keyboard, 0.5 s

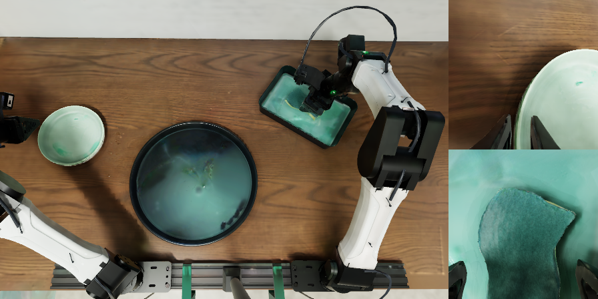R 271 738 435, -30 93 19, 45 -3 89, 76. L -533 721 339, 34 71 62, 94 -30 -17, 15. Camera 788, 2 94 34, 100 -2 0

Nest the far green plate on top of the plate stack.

R> a1 r15 w2 i1 L> a3 r11 w2 i1 j1 z11
